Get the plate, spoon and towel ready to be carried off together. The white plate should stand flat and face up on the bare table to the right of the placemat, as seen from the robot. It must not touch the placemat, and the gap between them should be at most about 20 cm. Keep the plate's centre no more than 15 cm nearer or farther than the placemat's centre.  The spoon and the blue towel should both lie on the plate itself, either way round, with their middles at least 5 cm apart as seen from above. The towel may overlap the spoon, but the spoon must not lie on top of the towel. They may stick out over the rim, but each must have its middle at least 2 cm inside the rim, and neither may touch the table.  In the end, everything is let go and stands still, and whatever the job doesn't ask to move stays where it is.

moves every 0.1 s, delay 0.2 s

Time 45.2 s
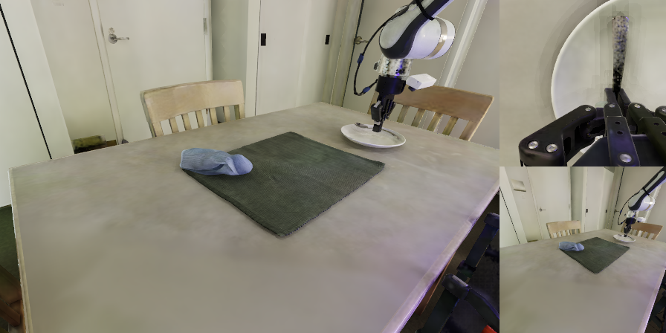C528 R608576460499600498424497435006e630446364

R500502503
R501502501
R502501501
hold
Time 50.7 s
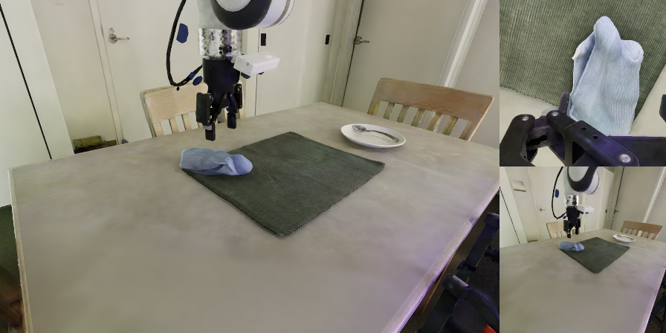C528 R485563396501600499453500411088e579445346

R503541499
R500532499
R498525499
R497518500
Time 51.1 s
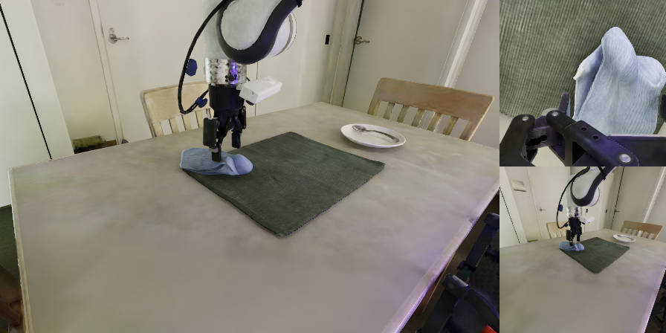C528 R488576396502600498454499411088e578450348

R497515502
R496510503
R496506503
R496504502
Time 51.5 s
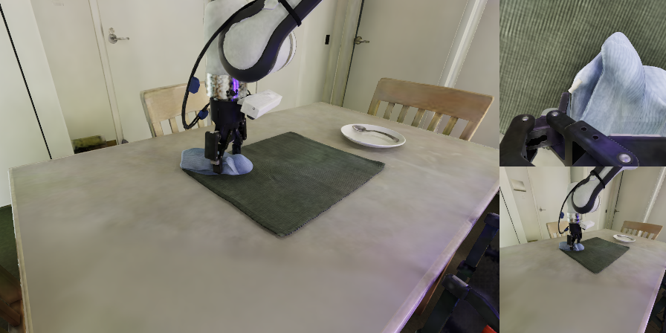C528 R488582395502600498455499411088e577453349

R496502502
R496501502
R496501503
R497501502
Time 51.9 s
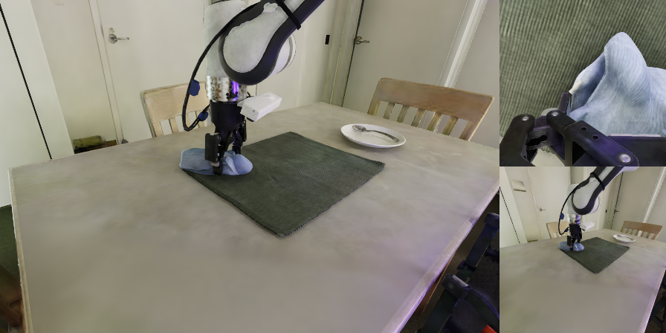C528 R488583395502600498455499411088e576454349

hold
hold
hold
R501500499500500500460
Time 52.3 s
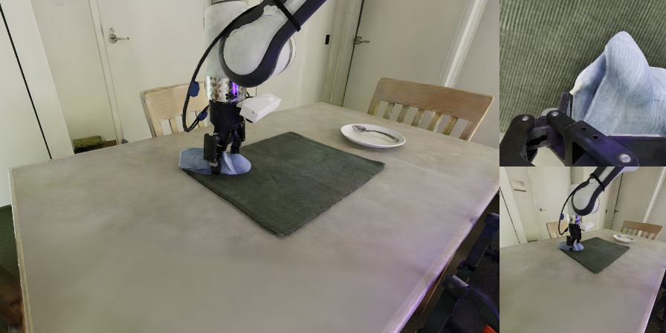C528 R487583396500600499455500411088e576454349

R501500499500500500460
R502500499500500500460
R503503497500500499460
R504505496499500499460
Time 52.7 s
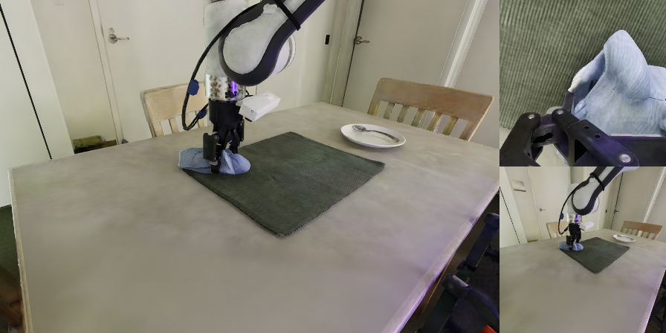C528 R486582397499600500455500411080e576453349

R505507496499500499460
R506511494498500498460
R509518491497500498460
R509518491497500498460
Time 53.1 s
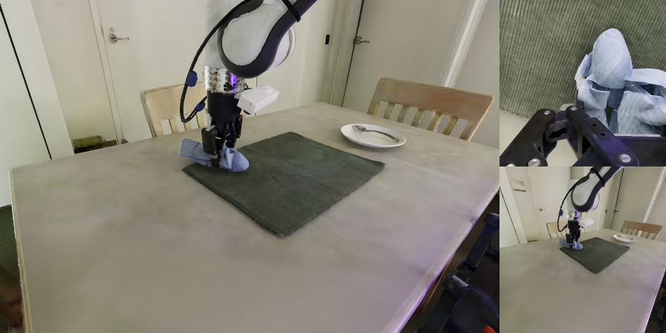C528 R485578398498600502455501411063e576452348

R509518492497500498460
R509518492497500498490
R509517492497500498490
R509517492498500498490
R509517492498500498490
R509517492497500498490
R509517492497500498490
R509504492497500498490
R509491492497500498490
R509473492497500498490
R510456491497500498490
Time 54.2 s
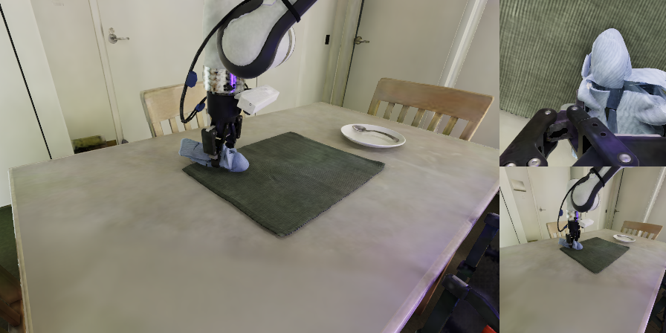C528 R485578398498600502455501411062e577451348

R510450490497500498490
R510450489497499498490
R511464488496499498490
R512479487496499498490
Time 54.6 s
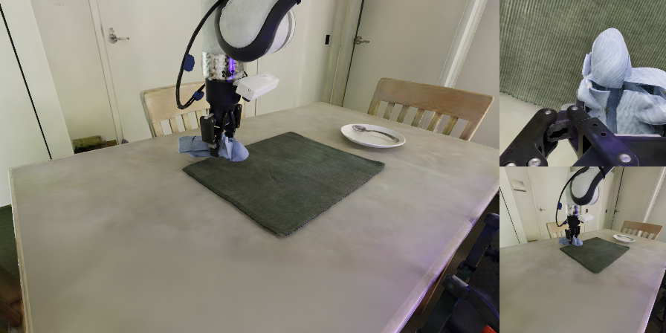C528 R485570399499600503454502411062e578448347

R512490487496499499490
R511495488496499499490
R510495489496499499490
R509493490496499499490
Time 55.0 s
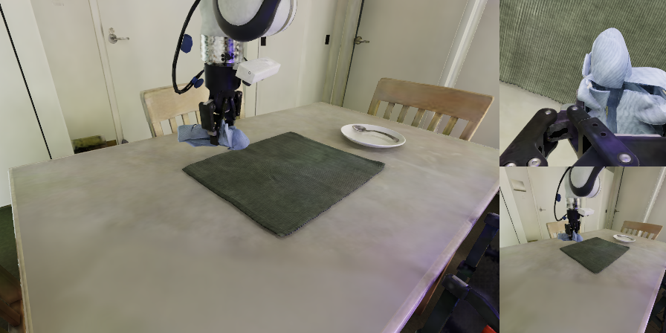C528 R485564399500600503454503411062e579444345

R508492492496499500490
R506493494497498500490
R504495497
R502498498
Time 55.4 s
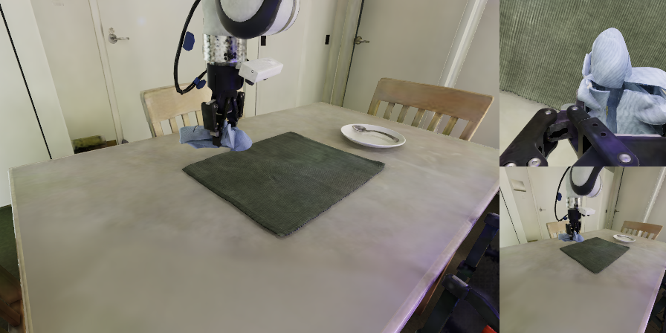C528 R487564397500600500454500411062e580443345

hold
R499502500
R498502501
R498502501
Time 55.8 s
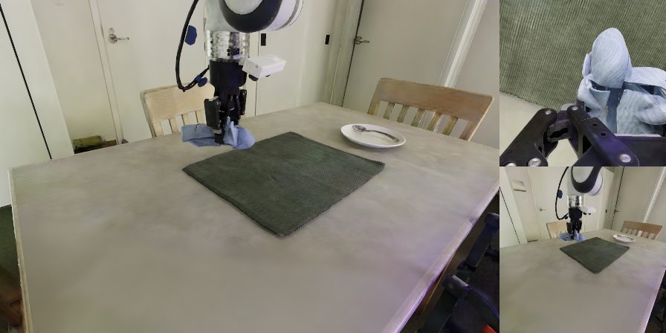C528 R488562396500600499455499411062e581442345

R498501502
R498501502
R498501502
R498501502
R498501502
R498501502
R498501502
R498501502
R498501502
R498501501
R498502501
R499502501
R499502500
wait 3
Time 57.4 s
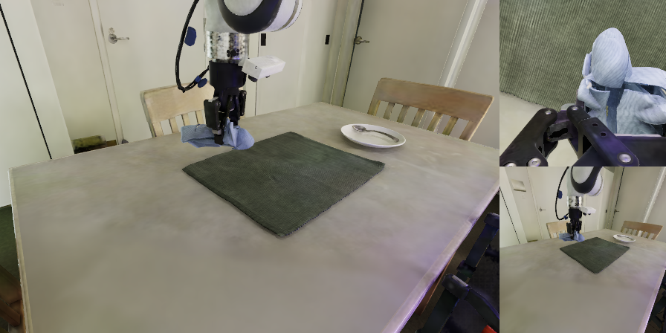C528 R488563396500600499455499411062e581442345

hold
R512498506501501500490
R525497511501503500490
R547496521501505500490
R566493527501507500490
R583490530501508500490
R592487530501509500490
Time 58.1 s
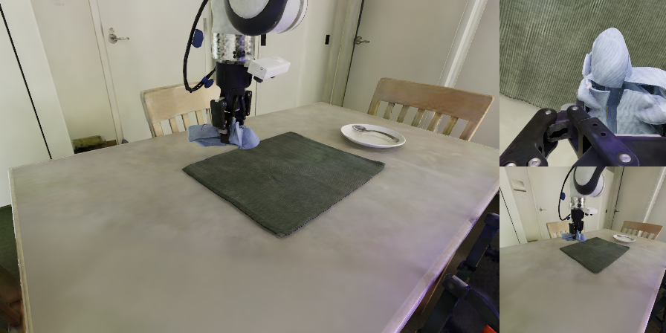C528 R493564400500600499452499412062e584441346

R596486528501509500490
R596486525501509500490
R595488524501509500490
R593489523501509500490
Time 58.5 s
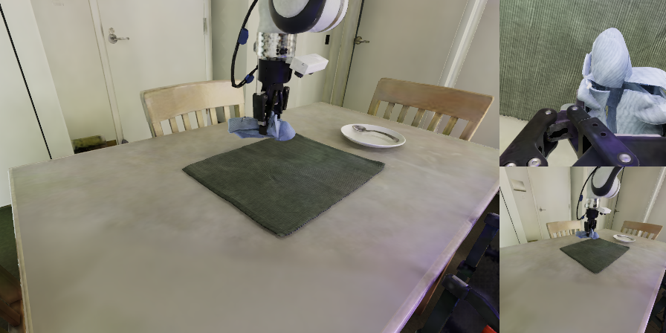C528 R517562413500600499444499417062e594435348

R591491523502508501490
R590492523502508501490
R589493523502508501490
R588494524501509500490
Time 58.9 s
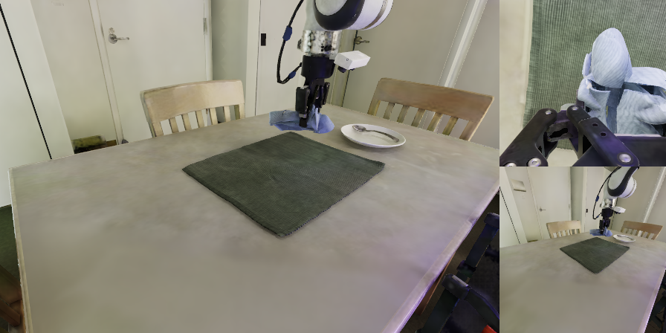C528 R545561424500600498436499423061e605429348

R586495525501509500490
R585496525501509500490
R580501524501508501490
R575506523501508501490
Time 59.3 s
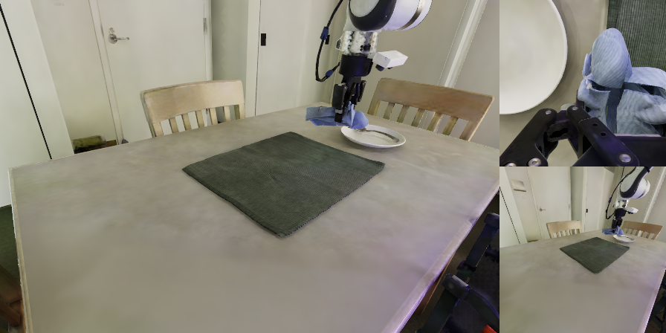C528 R572560435501600499429499429061e614427348

R554519517502506501490
R533533511501504501490
R512541505
R501544502
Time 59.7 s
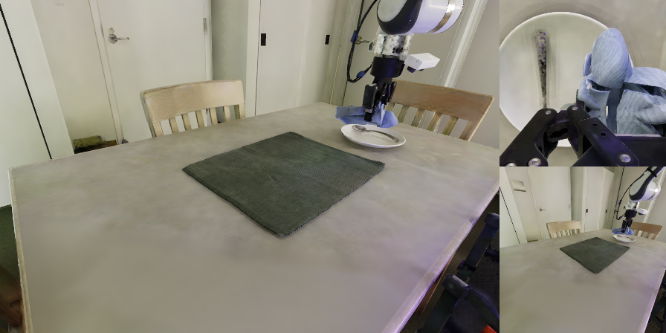C528 R595562442501600499424500435061e621428350

R498536503
R499526504
R500514505
R501507504
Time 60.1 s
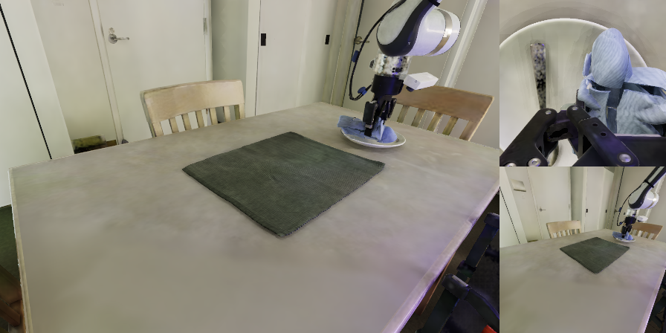C528 R596574442499600498423498437061e622433355

R501506503
R501507502
R501507502
R501507502
R501506501
R501506501
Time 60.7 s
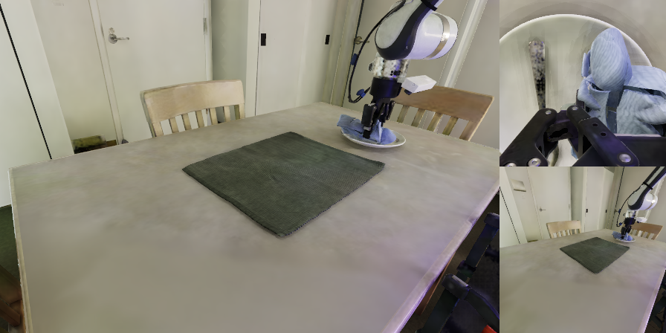C528 R596575442499600498423498436061e622435356

R502505501
R502505501
R502505500501500499526
R502505500501500499526
R502505500501500499526
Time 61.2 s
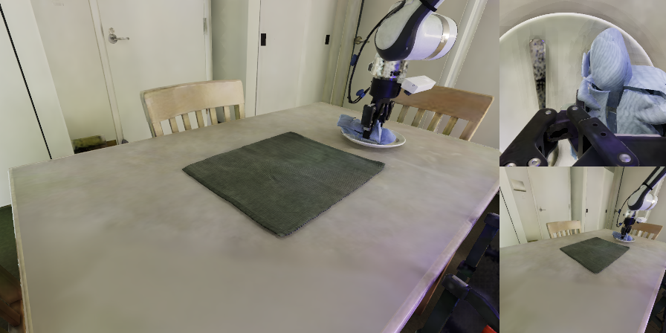C528 R596575443499600499423499436061e621435356

R501504500501500499519
R501500500501500499510
R500497500
R500495500
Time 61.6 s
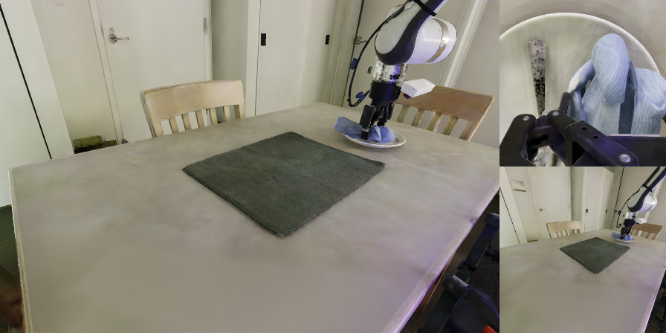C528 R596578443500600499424499435087e621436357

R500495500
R501484499
R501474499
R501461498
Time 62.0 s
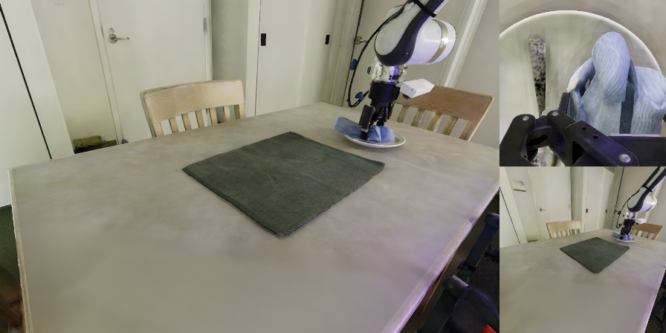C528 R596577443500600500424500435087e621436357

R501452496
R500442502
R497436508497501501500
R495438515497501502500
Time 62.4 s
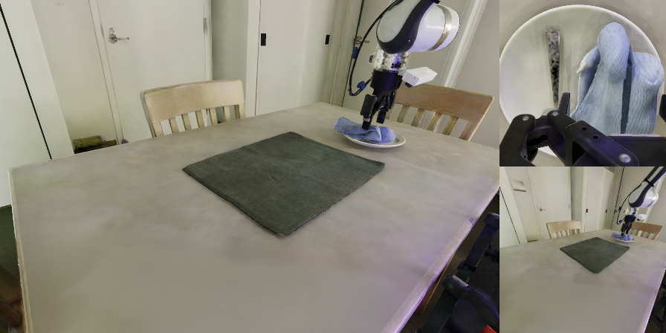C528 R597568446501600502424503436087e621432354

R494443519497500503500
R495458516496499503500
R495470512496498503500
R495485504496498504500
